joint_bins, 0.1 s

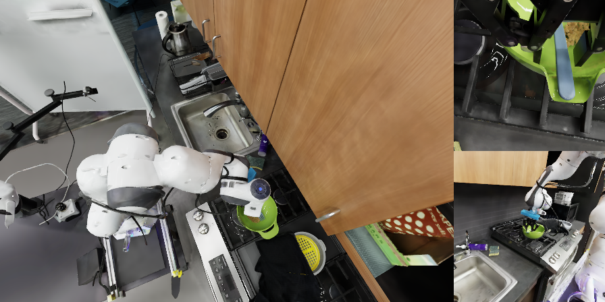R joints -25 18 9 -135 14 153 49, 504 -119 293, 6 16 -98, -98 -19 -9, 42. Camera 293 -342 1357, 17 42 -89, 93 -37 0

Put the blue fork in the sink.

128 128 128 128 128 128 128 120
